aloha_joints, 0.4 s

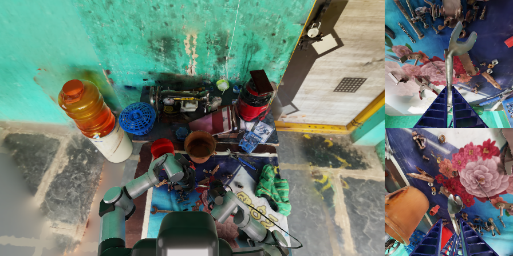R joints -20 -33 27 -138 -20 97 65, 357 -123 117, 50 10 -86, -84 30 -45, 29. L joints -65 28 -49 -85 73 80 -54, 373 -56 101, -4 -35 -93, 99 -11 0, 9. Camera 33 -45 1310, 50 1 -87, -1 -100 -1
[-1.131, 0.488, -0.856, -1.475, 1.268, 1.390, -0.947, 0.09, -0.356, -0.570, 0.471, -2.406, -0.345, 1.688, 1.142, 0.28]

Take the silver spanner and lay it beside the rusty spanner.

[-1.079, 0.531, -0.869, -1.564, 1.244, 1.383, -0.986, 0.00, -0.364, -0.624, 0.410, -2.413, -0.429, 1.687, 1.167, 0.29]
